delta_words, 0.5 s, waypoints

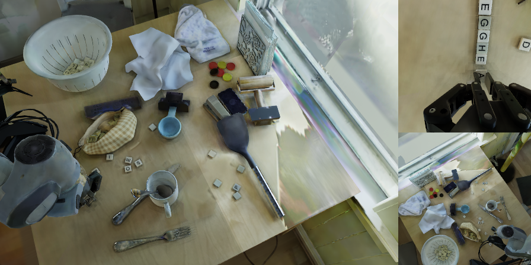R -301 875 229, -1 100 -2, 62 2 78, 17. Camera 897, 1 89 45, 100 -1 0

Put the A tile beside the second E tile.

R left 4 down 6 tipaway 1 cw 2 close 11
